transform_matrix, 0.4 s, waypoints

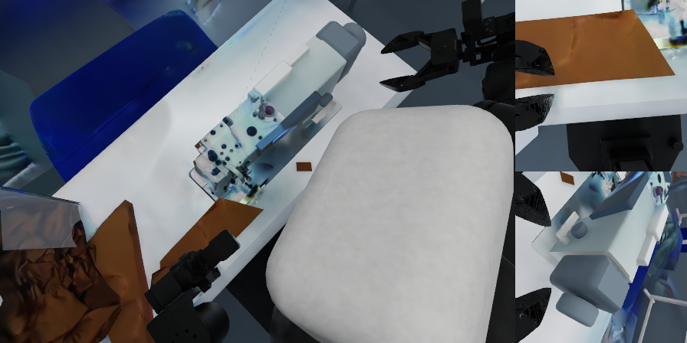R 235 -454 181, 63 48 -60, 62 -79 2, 79. L 204 187 47, -3 -15 -99, -99 10 1, 23. Camera 161 56 872, 15 -15 -98, -71 -70 0
right matrix: 0.466 0.617 0.634 0.235 0.383 -0.787 0.484 -0.454 0.797 0.018 -0.603 0.181; gripper: 0.079
left matrix: -0.098 -0.995 -0.029 0.204 -0.984 0.101 -0.146 0.187 0.149 0.015 -0.989 0.047; gripper: 0.023

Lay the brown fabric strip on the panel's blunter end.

right matrix: 0.451 0.704 0.548 0.205 0.452 -0.710 0.540 -0.357 0.769 0.005 -0.639 0.125; gripper: 0.065
left matrix: -0.514 -0.855 -0.071 0.226 -0.847 0.519 -0.120 0.240 0.139 -0.002 -0.990 0.076; gripper: 0.069
